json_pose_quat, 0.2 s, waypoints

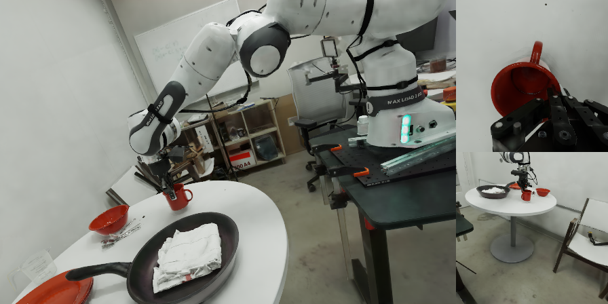R 767 -53 87, 2 -3 -100, -24 97 -3, 4. Camera 351 672 445, 19 -93 -31, -95 -10 -30
{"arm": {"position": [0.767, -0.053, 0.087], "rotation": [0.009, -0.119, 0.993, -0.016], "gripper": 0.004}}

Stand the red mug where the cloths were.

{"arm": {"position": [0.732, -0.097, 0.110], "rotation": [0.004, -0.125, 0.992, -0.015], "gripper": 0.000}}
